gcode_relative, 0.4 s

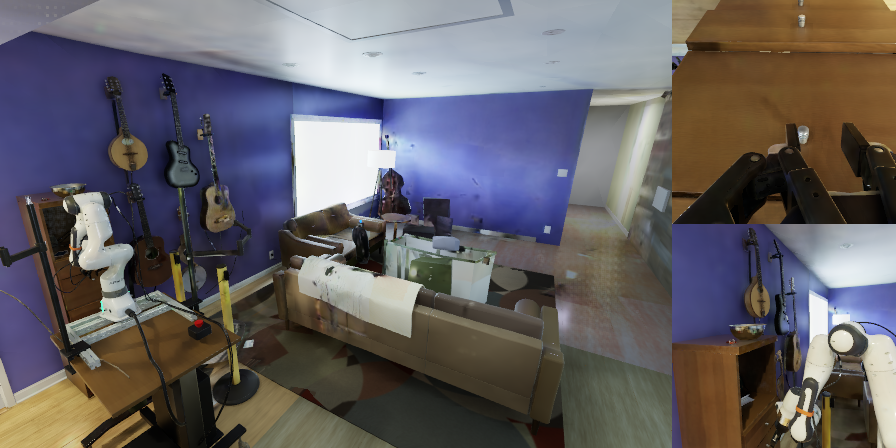R 511 -52 67, 42 -4 -90, -4 100 -6, 36. Camera -2014 610 1016, 56 -78 -28, -81 -58 0

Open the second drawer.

G91 G1 X11.7 Y-1.2 Z-19.9 A-0.1 B-0.4 C0.1 S36.3
